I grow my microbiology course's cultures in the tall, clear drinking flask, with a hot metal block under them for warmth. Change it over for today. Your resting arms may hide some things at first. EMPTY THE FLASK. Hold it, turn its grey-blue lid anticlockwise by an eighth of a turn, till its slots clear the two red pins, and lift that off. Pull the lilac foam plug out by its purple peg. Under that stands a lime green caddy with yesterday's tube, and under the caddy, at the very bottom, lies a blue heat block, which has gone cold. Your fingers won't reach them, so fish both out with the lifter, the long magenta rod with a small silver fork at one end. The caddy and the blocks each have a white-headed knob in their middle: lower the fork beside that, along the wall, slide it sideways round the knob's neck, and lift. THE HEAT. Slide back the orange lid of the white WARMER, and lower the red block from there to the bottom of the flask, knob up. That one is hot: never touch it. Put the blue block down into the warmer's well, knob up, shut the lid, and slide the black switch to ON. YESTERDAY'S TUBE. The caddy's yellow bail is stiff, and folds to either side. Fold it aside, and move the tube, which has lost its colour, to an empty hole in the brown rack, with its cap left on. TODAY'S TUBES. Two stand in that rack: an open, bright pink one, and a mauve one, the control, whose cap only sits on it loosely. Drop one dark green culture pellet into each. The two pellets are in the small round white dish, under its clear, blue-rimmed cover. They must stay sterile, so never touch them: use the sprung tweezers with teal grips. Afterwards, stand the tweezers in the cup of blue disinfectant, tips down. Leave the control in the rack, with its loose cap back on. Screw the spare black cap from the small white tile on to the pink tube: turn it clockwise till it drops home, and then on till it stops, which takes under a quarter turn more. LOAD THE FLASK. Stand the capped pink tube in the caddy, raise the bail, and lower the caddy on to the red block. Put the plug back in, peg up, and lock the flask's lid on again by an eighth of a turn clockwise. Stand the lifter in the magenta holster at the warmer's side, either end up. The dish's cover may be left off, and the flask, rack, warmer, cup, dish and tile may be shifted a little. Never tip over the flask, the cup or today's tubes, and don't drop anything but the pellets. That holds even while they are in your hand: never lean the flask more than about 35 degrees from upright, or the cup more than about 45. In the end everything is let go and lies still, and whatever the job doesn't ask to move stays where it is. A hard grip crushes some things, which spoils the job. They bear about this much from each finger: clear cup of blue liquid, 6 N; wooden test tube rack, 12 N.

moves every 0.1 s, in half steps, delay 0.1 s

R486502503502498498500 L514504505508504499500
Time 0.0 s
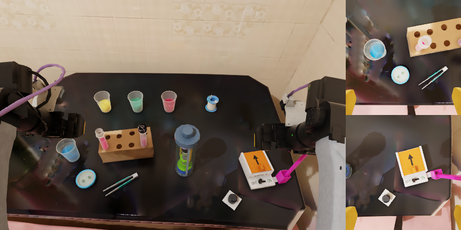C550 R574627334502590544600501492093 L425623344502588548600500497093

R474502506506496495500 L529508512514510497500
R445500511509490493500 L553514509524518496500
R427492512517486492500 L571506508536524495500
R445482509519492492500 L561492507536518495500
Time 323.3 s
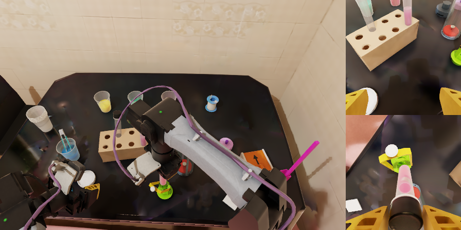C550 R495650326495600501436496577029 L441656322547550572584500445068

L502496502
hold
hold
hold
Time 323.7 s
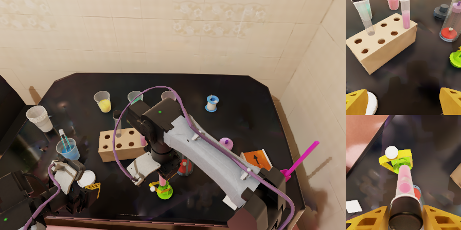C550 R495650326495600500436496577029 L442655322548549572583501444068

R502496500
hold
hold
R502496500
R502496500
R502498500
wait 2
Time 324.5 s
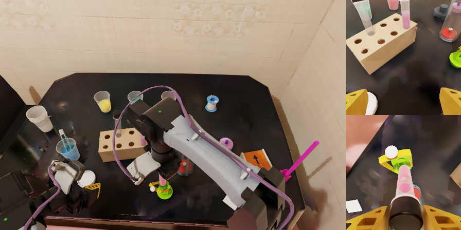C550 R495650326495600500436496577029 L442655322548549572583501444068

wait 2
R504502502500502498490
R506506503498502498490
R506506503
R504506502
R502504498
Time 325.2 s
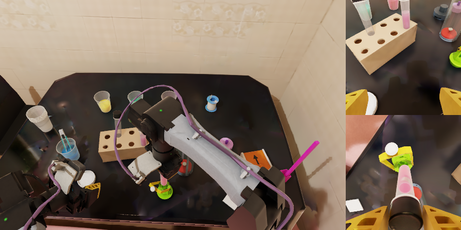C550 R496650326496600500437497577029 L442655322548549572583501444068

R500504498
R500504498
R500504498
R500504498
R500504498
R500504498
R500504498
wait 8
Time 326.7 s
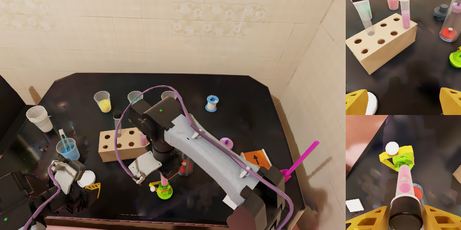C550 R496651326496600499437498577029 L442656322548549572583500444068

hold
R498506500498500498490
R498510500
R498512500496500496490
R498514500
R496514502496500496490
R496510502
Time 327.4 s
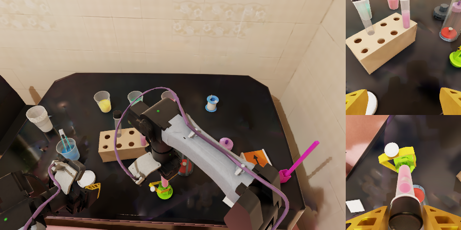C550 R496653326499600497437501577029 L442656322548549572583500444068

R496506502
hold
R498492500
R498492500
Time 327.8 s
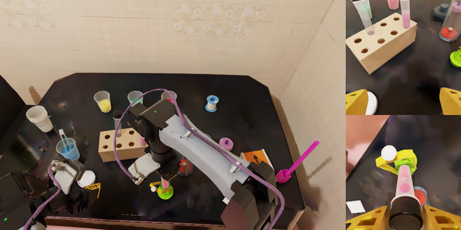C550 R496655326500600496437503577029 L442656322548549572583500444068

R498492500
R498494500
R498498498
R496504498
R496510498
R496512498502500502490
R496516498
R494514501506498503490
R492514501506498503490
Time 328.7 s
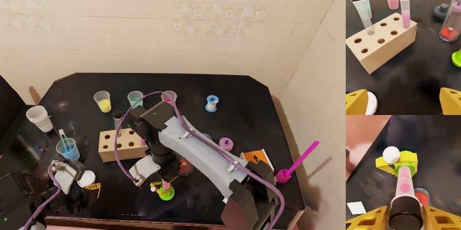C550 R496658326502600494437506577029 L442656322548549572583500444068

R490510503508498505490
R490504503508498505490
R492504503510498505490
R492502503510498505490
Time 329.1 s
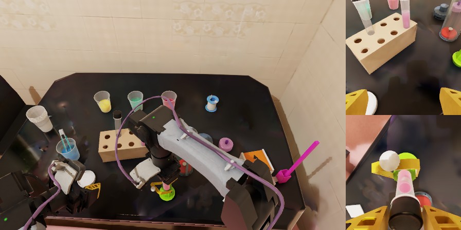C550 R496662326502600493437507577029 L442656322548549572583500444068

R492504501510498505490
R492502503511498507490
R492498503513498507490
R494498503513498507490
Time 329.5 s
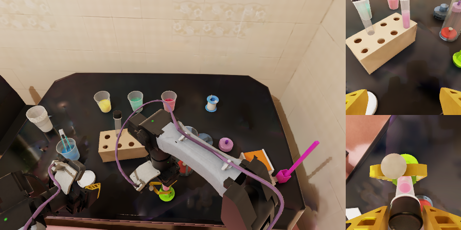C550 R496665325502600493436507577029 L442656322548549572583500444068

R494500503513498507490
R492502505510498505490
R490502505510498505490
R491502507510498503490
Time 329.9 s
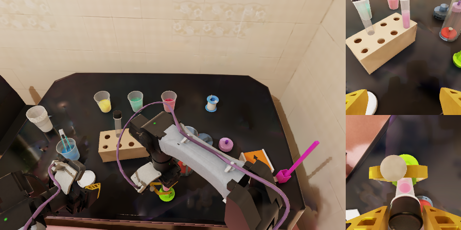C550 R496665325501600494436505577029 L442656322548549572583500444068

R490502505510498503490
R491502507508498503490
R491502507508500503490
R491502507508500503490
R492502505508500503490
R494502505506500503490
R495502506
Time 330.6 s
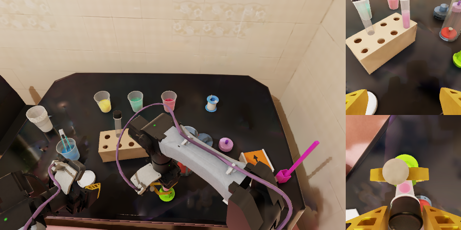C550 R496665324501600497435503576029 L442656322548549572583500444068

R495502508
R495502506
R495502506
R495502506502502502518
R495502506502502502518
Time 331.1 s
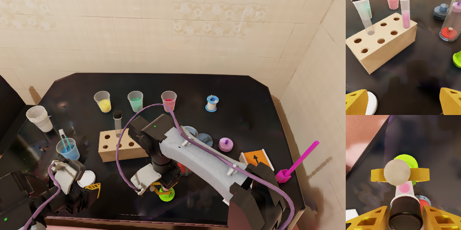C550 R496665324501600497435503576030 L442656322548549572583500444068

R495500506502502502516
hold
R508498495
R508498495
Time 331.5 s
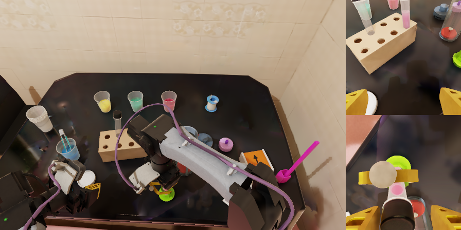C550 R494665326498600500435499576046 L442656322548549572583500444068

R506490497500500500500
R504480498504500504500
R504464500509500509500
R504448500515500515500
R504444500517500517500
R504448500516500517500
R502466500511500511500
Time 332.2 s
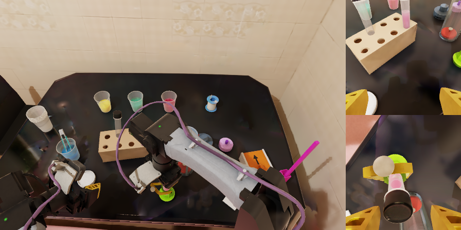C550 R494659326492600505436491576046 L442656322548549572583500444068

R502484502506500505500
R502490502
R502490502
R502490502
R500490502504500504500
R504488500506504497500
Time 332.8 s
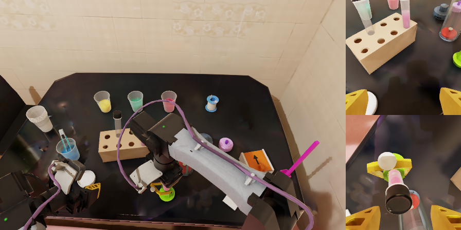C550 R495658325491599506436490576046 L442656322548549572583500444068

R506486497507506489500
R495492488513506483522
R484496483516504479522
R486500483514504481512
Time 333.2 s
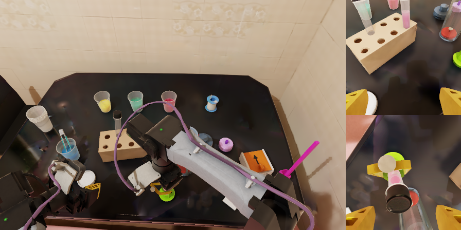C550 R493658324495599512436488576067 L442656322548549572583500444068

R493506489512504481500
R502512496511506483500
R502516496509506483500
R499522492507504483500
